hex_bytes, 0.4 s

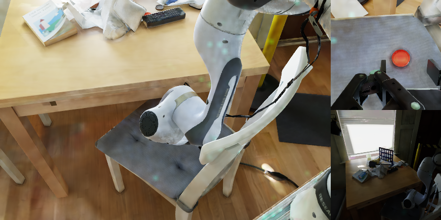R 136 880 590, 53 76 38, 59 0 -81, 64. Camera 651, 0 77 63, 100 0 0

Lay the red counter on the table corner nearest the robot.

80A7FF9958008008005C6
